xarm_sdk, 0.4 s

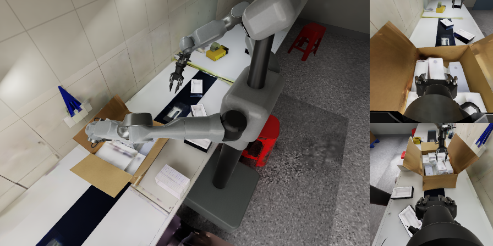R 498 -75 266, 0 56 -83, 100 0 0, 41. L 589 307 146, 6 -58 -81, -99 -11 0, 82. Camera -89 692 1163, 33 -51 -79, -84 -54 0
right.set_servo_cartesian([497.7, -74.9, 266.2, -179.8, -33.9, 90.1])
right.set_gripper_position(391)
left.set_servo_cartesian([588.5, 307.0, 145.7, 179.9, -35.7, -83.7])
left.set_gripper_position(782)

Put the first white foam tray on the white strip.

right.set_servo_cartesian([497.7, -74.7, 266.0, -179.8, -33.9, 90.0])
right.set_gripper_position(384)
left.set_servo_cartesian([587.3, 308.1, 160.9, 179.5, -35.5, -83.4])
left.set_gripper_position(794)
